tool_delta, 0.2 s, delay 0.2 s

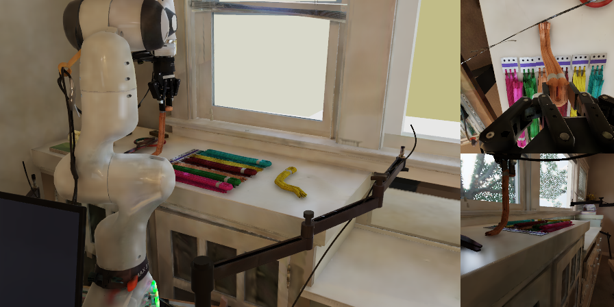R -214 317 1445, 1 100 -3, 55 2 84, 30. Camera 513, 0 32 95, 100 -1 0

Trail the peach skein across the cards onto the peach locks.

R453494549497502497470
